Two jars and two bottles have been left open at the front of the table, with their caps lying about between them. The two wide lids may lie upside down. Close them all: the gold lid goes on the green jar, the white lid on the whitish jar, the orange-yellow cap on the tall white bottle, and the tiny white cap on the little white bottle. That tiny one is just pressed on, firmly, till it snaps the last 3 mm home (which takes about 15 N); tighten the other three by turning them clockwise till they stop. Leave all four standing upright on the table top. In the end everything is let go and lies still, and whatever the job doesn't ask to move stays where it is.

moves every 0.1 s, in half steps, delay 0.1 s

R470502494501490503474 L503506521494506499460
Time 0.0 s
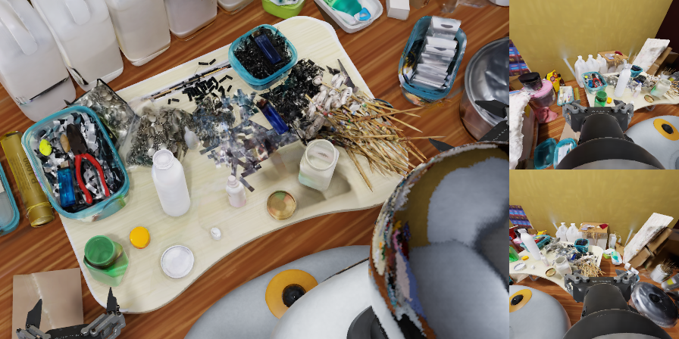C568 R586772380448558563576498565102e641733244 L442774310489557581598496517102e512740185

R441502489502480505474 L506510541486514497460
R432504489499476506482e546490538 L506506550486516497464e316450451
R432504489500476504495e549490545 L506506552486516497483e256378433
R429506485502476505500 L516528539477520497494
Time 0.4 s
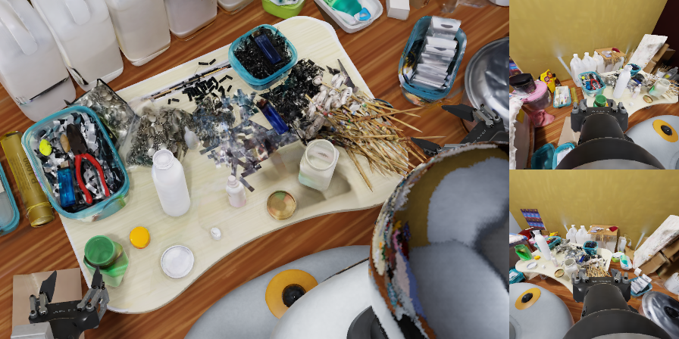C568 R574772377437555554565500576076e646733249 L443774320497564577599494509058e486734183

R431504486502478505500 L515526537480518499500
R430504488500476504500 L510522538482516500500
R428502489501474507500e533510563 L507518544481518497500e340410570
R432502489501476507500e530508562 L506516543483516498500e362416581
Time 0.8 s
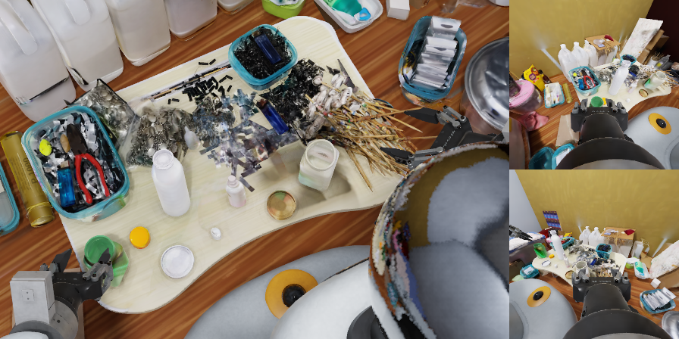C568 R558773374425551541549502587076e652735260 L446778330509575566600492496057e445712190

R433506487502478505500 L502516537483516503500
R428502489502476505500 L506518532483516503500
R429504490502478505500 L503516530485514504500
R431502490504478506500 L502514523484514505500e407290652
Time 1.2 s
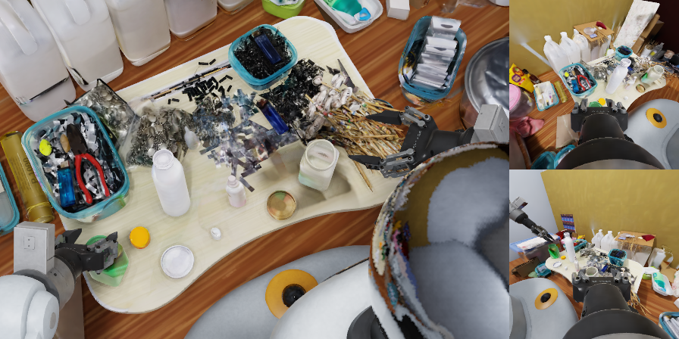C568 R546773372418548531537503593076e655738271 L448781336514581557599491487057e426693208

R428502487504476506500e506520570 L499514515482514509500e431280667
R431502490504478504500e502520572 L500522504479516512500e467352647
R429502490504478506500 L508524506482516509500
R427502490504478506500 L507518512484514510500
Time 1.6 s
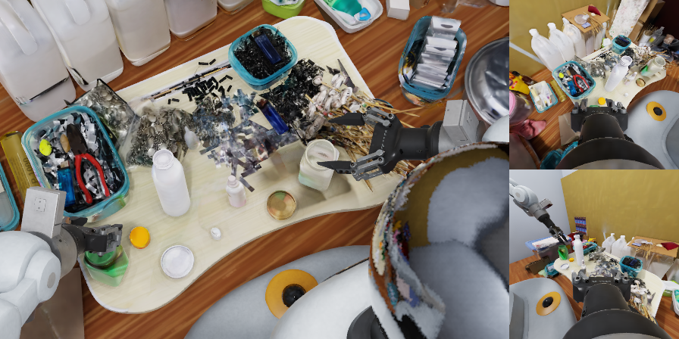C568 R531774369412544518521502598076e654742284 L449783339515588546597495478057e416664234

R431504490504478504500 L509514513485514508500
R429502490504478504500 L509514513485514508500e509450598
R428502489502480505500 L507516512482514509500e516448604
R429500490502480505500 L505516512482514509500
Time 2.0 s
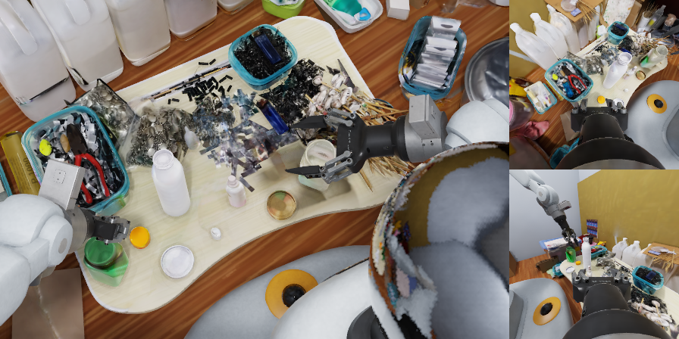C568 R517775366409541506506501600076e649748297 L451786342514593534595497469057e417655253

R429500490501480503500 L506516510485514508500
R427500490501482503500 L507516508485514508500
R428498491501484503500 L507516508485514508500e535464591
R429500490501482503500 L510528507483508507500e544468604
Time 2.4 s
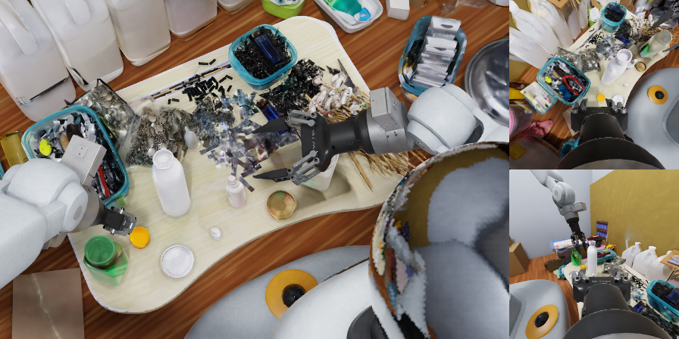C568 R503775364408539494493500600076e641754309 L454789344512597522591498459057e422650270

R429500490501482503500 L508538502481504511500
R434500490500484500500 L512540499484502510500
R456500494500490500500 L511526501490502506500
R466498497501492503500 L508524497491500505500e540490562
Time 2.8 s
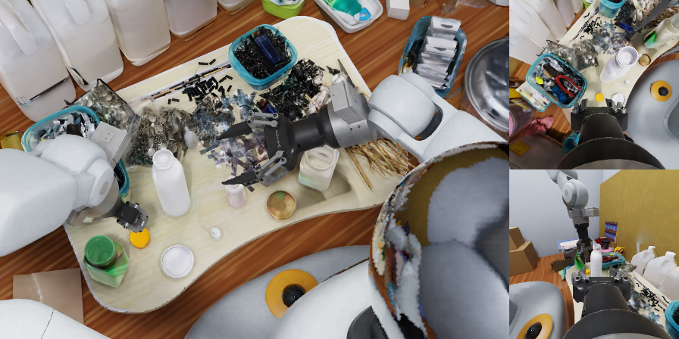C568 R491775361409539484483500599076e631758318 L456796344506599511591499458057e429647287

R467502495502492501500 L507528495491500505500e547488568
R467500495500492500500 L502526492490502506500
R471500495500492500500 L502524492491498505500
R479502498 L504518496494498504500e530500539
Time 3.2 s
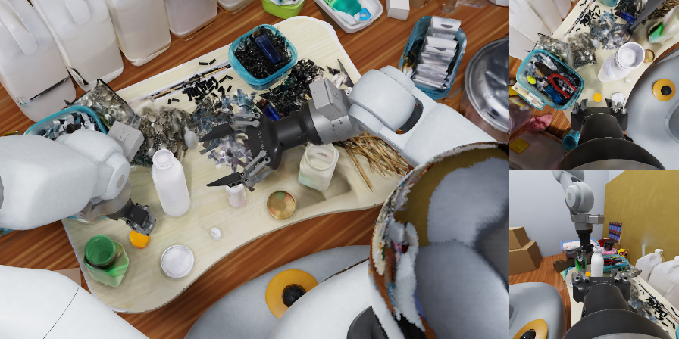C568 R485776360410538479477500597076e626759322 L457801342503600505591499459057e435646297

R481500497500496500500 L505514498496500504500e534494539
R486500497 L500512496496500504500
R487500498499496502500 L499512497
R487500498 L500512496496500503500e520500523
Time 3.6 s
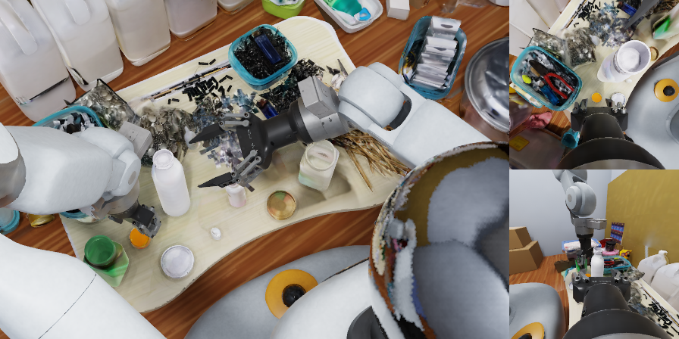C568 R483776360410538477475500597076e623759324 L458803342501600502591500459057e440647303

R486500497500496500500 L502510496e525498526
R488500496 L501508498496500503500
R493500501 L497506496
hold
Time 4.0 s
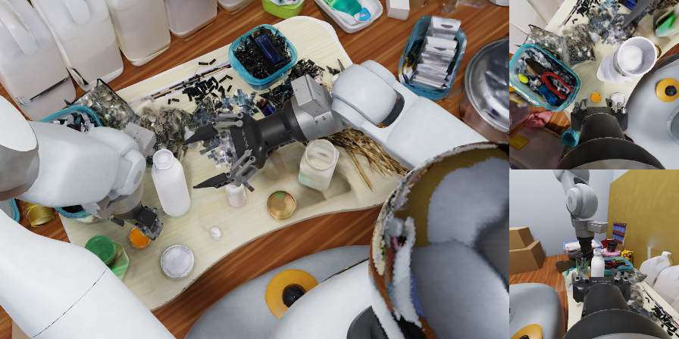C568 R481776359411538475473500596076e621760325 L459805342500600500591500459057e442647306

hold
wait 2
R481508493 L500518500
R463516489 L500534500
R460516487 L501536498
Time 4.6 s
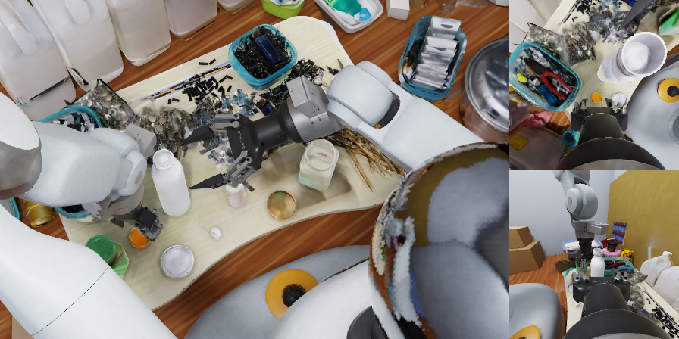C568 R477778358411538475473500596076e619761325 L459808341499600500591500459057e442649307

R467514490 L500530500
R476510495 L499522502
R482508496 L500516500
R491504500502500501460 L499508502501500498460
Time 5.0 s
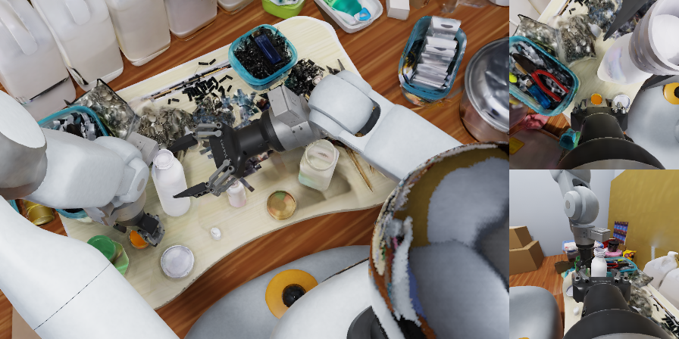C568 R472780356411538475473500596070e615762325 L459813341500600500591500459051e442653310

R496500503502500501460 L499502502501502498460
R498498504500500500460 L499500502500500500460
R499500502500500500460 L500500500500498500464
R499500502500500500460 L500500500500500500464
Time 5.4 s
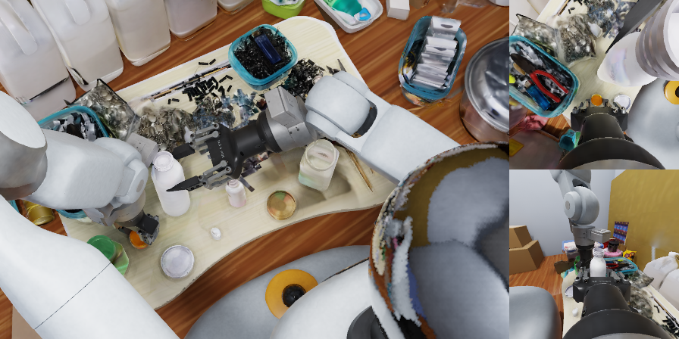C568 R471780357411538475473500596047e614762325 L458813341500600500591500459037e442654310

R499500502500500500460 L500500500500500500464
L502470501
L503440499
L500442504
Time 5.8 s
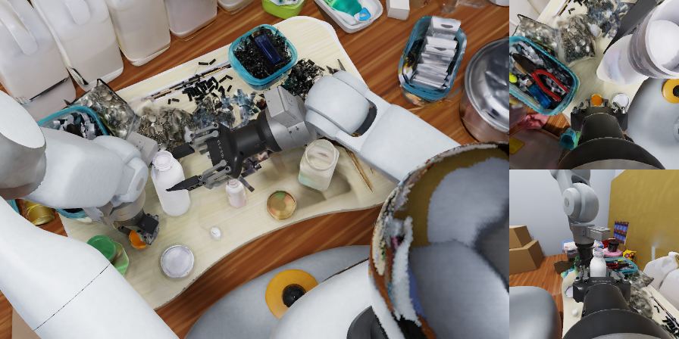C568 R471780357411538475473500596047e614762326 L459808341500600500591500459037e442650308

L506442501501504498490
L511432496
L509424500502504501490
L508448502
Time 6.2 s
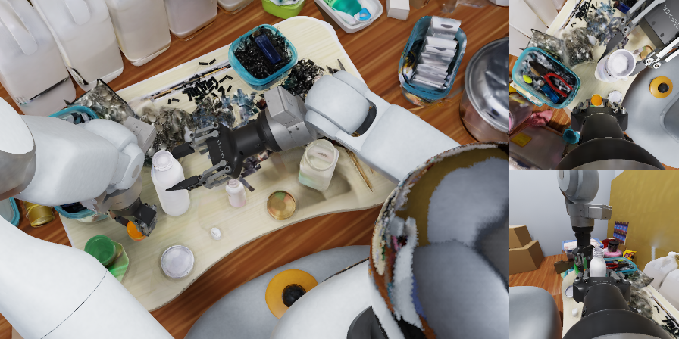C568 R471780357411538475473500596047e614762326 L460795341500600500590500457037e444640302

L511448501501504498490
L513436497501504498490e530444475
L510424503502506501490e540434469
L504448500
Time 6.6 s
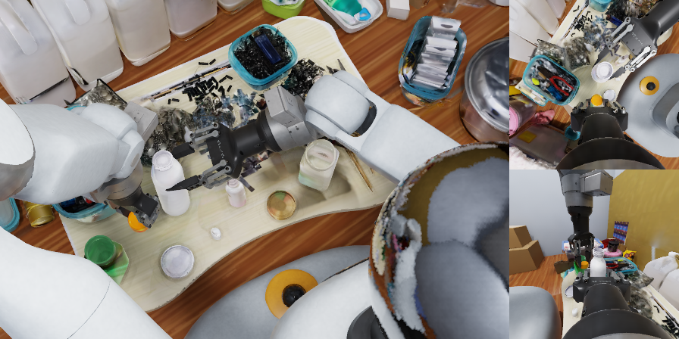C568 R471780357411538475473500596047e614762326 L463783340501600500589499454037e448630296

L505450503502504501490
L511438501500506500490
L512424508502506501490e542444465
L507448508e544456479
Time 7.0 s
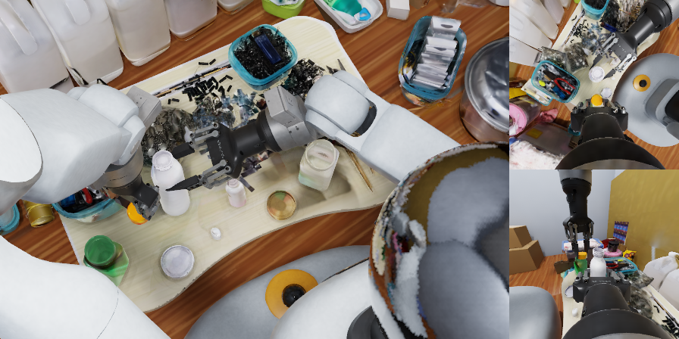C568 R471780357411538475473500596047e614762326 L465772341502600500587498451037e453622291

L506450510502506501490
L511438510500508500490
L513432520502510501490
L509450518504508502490e540470482
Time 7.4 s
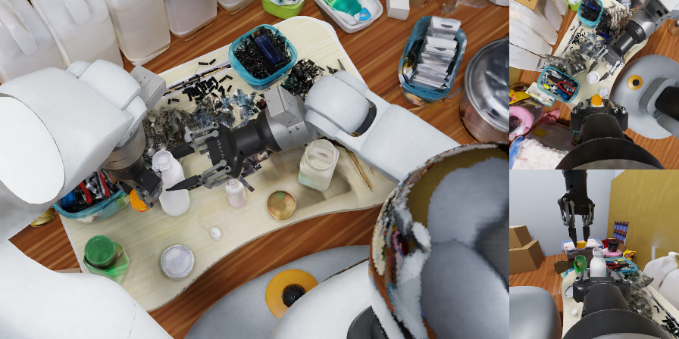C568 R471780357411538475473500596047e614762326 L467761342502600499584498446037e459615287

L507470526502508501490e540482504
L505482529501508503490
L505488534501508503490
L510492525499508502490
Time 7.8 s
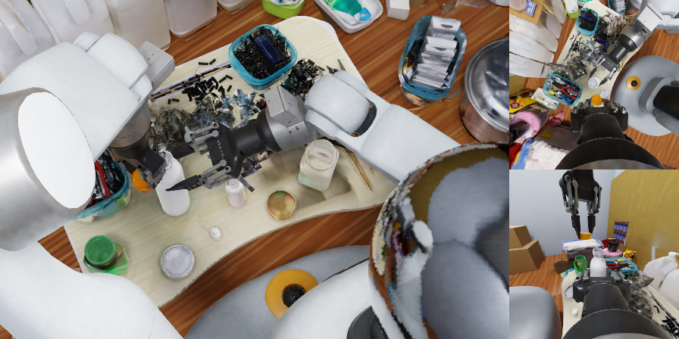C568 R471780357411538475473500596047e614762326 L469756347501600500581499442037e465612287

L507494521500506500490
L505494518500504500490
L504496515500504500490
L505496513
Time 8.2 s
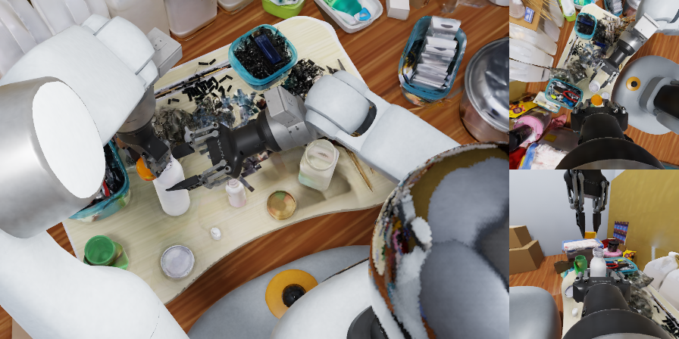C568 R471780357411538475473500596047e614762326 L470755351501600500579499439037e466613289

L505496512501504503490
L505496512
L504496511500504500490
L501498507
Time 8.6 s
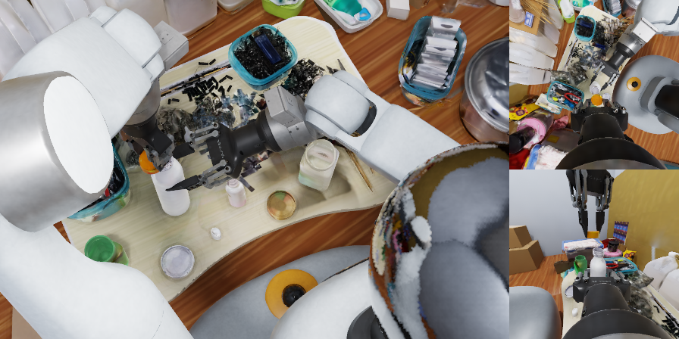C568 R471780357411538475473500596047e614762326 L470754353500600500578500437037e467613290

hold
hold
hold
L507508508
L509516513
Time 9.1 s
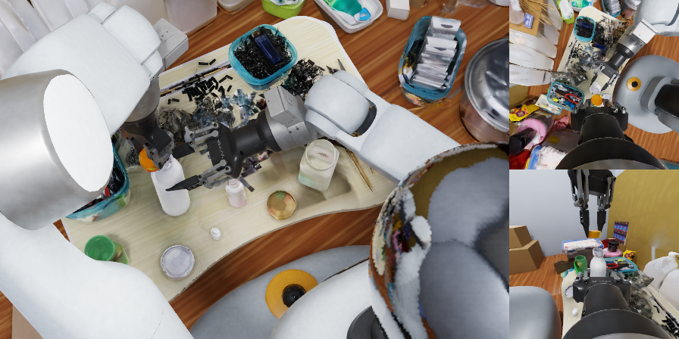C568 R471780357411538475473500596047e614762326 L471755354500600500578500437037e467614291

L507520512
L506518510
L506516510
L506516510
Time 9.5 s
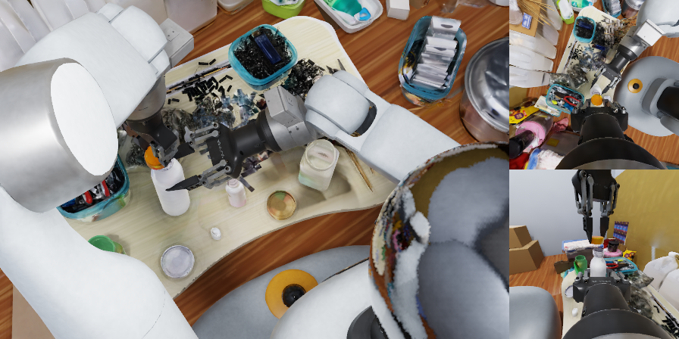C568 R471780357411538475473500596047e614762326 L472758356500600500577500437037e467616295

L504514506
L504514504
L504514504
L503514504
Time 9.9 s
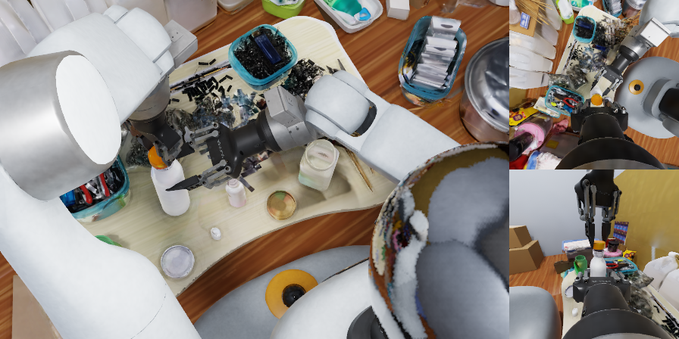C568 R471780357411538475473500596047e614762326 L473761357500600500577500437037e466617297

L502514501e485512508
L502512501e484512505
L502510501
L500508500
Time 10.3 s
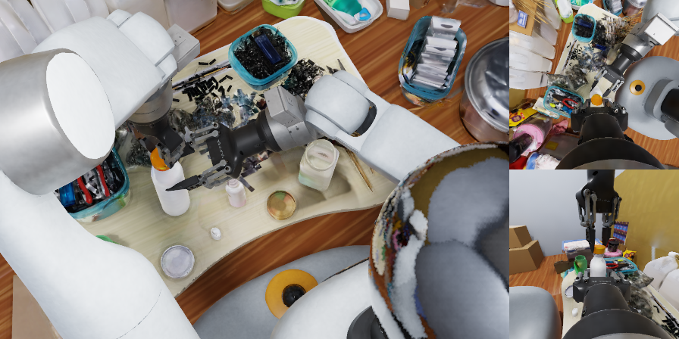C568 R471780357411538475473500596047e614762326 L473764358500600500577500437037e465619298

L500508500
L500508500500516500490
L500508500500534500490
L500500500500500500490
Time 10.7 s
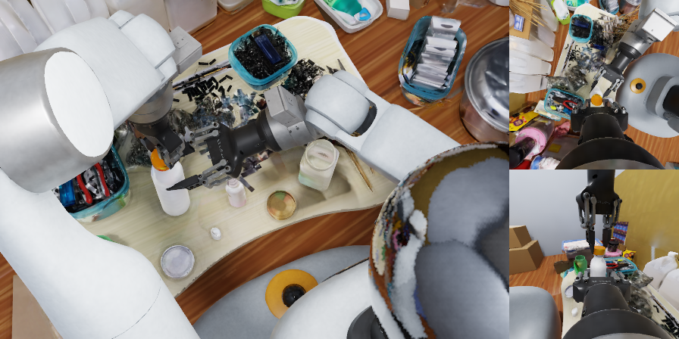C568 R471780357411538475473500596047e614762326 L473764358500600500570500429037e464620299

L500500500500500500490
L498498499500512500490
hold
hold
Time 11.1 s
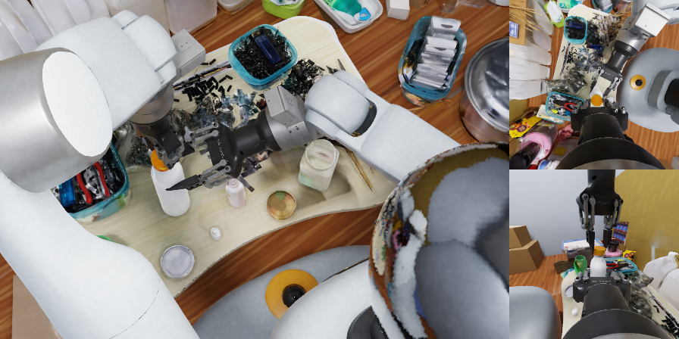C568 R471780357411538475473500596047e614762326 L473765358500600500568500427037e464620299

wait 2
L500500500500516500490
L500504500500532500490
L500500500500500500490
L500500500500500500490
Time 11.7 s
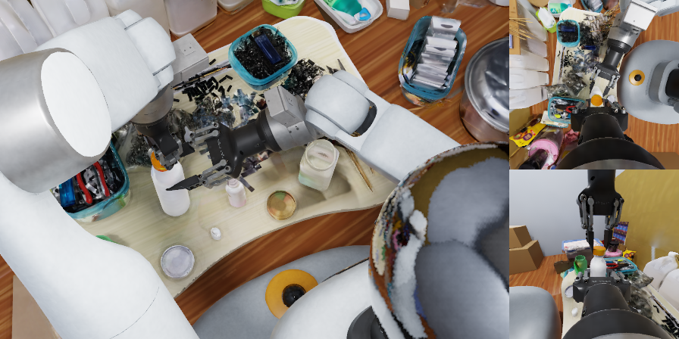C568 R471780357411538475473500596047e614762326 L474765358500600500563500422036e464620299

L500500500500510500490
hold
hold
hold
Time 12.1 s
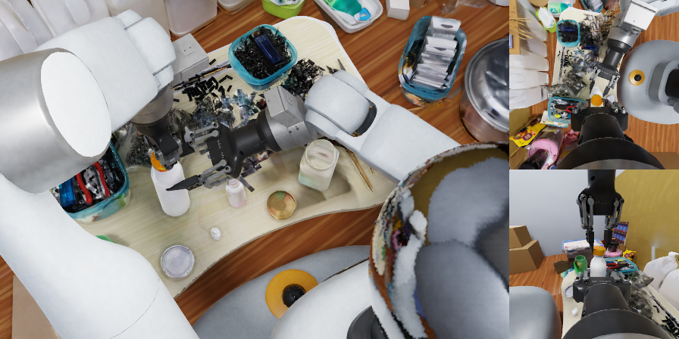C568 R471780357411538475473500596047e614762326 L474765358500600500559500420036e464620299

L500500500500518500490
L500504500500534500490
L500500500500500500490
L500500500500500500490
L500500500500510500490
